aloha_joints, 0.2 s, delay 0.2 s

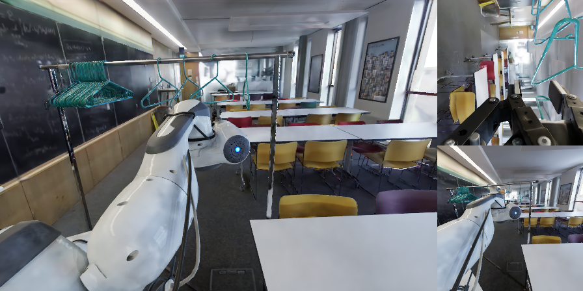R joints -114 68 121 -140 28 161 12, 543 29 595, 61 79 -4, 7 0 100, 38. Camera -49 -525 772, 71 64 -31, 66 -75 -3
[-1.982, 1.190, 2.118, -2.445, 0.496, 2.807, 0.208, 0.43]

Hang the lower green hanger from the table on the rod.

[-2.007, 1.220, 2.137, -2.476, 0.476, 2.783, 0.204, 0.43]
